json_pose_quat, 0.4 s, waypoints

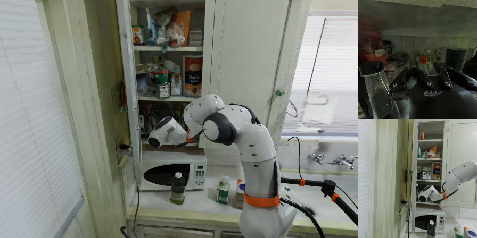R 795 -106 523, 68 -73 7, -73 -69 -1, 51. Camera -240 526 978, 77 -52 -37, -55 -83 0
{"arm": {"position": [0.795, -0.106, 0.523], "rotation": [0.287, 0.624, -0.272, 0.673], "gripper": 0.051}}

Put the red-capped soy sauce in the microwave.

{"arm": {"position": [0.843, -0.157, 0.527], "rotation": [0.287, 0.628, -0.271, 0.671], "gripper": 0.052}}
